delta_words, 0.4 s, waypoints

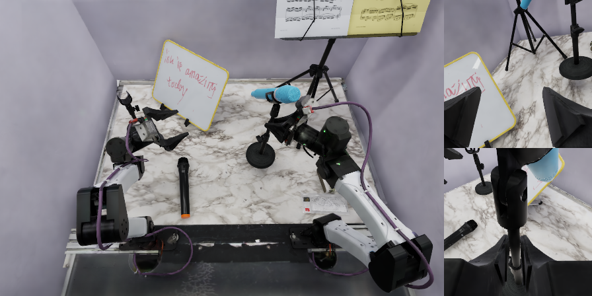R 148 647 460, -77 2 64, 64 3 77, 12. L -145 669 477, 89 -21 40, 45 33 -83, 75. Camera 949, -1 87 50, 100 1 0

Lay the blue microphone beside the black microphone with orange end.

R left 58 up 30 away 9 tipaway 9 ccw 7 tipleft 3 close 12 L right 41 up 26 near 1 tipaway 5 cw 6 tipleft 1 open 1
